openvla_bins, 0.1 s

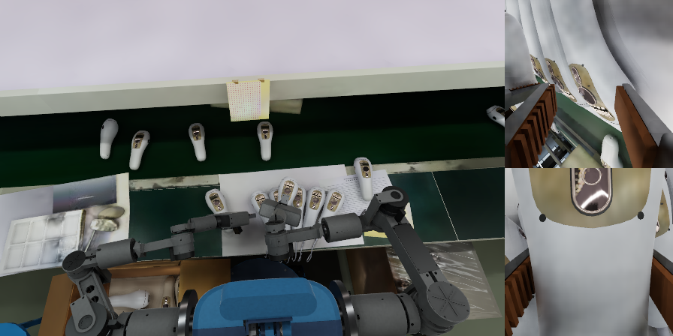R 118 145 1074, 19 -6 98, 94 28 -17, 51. L -11 180 1062, 71 0 70, -70 15 70, 32. Camera 1124, -2 -46 -89

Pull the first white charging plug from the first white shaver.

128 128 128 128 128 128 33 142 139 120 128 140 131 115
